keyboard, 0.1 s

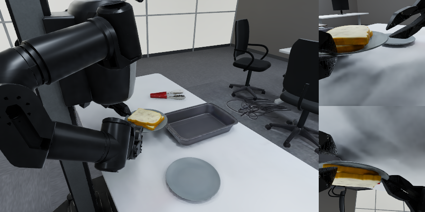R -78 517 682, 14 42 90, 6 -91 41, 20. L -150 527 849, 80 41 -43, -36 91 20, 3. Camera 624, 0 49 87, 100 0 0

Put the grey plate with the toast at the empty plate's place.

R> d1 f3 w6 L> x3
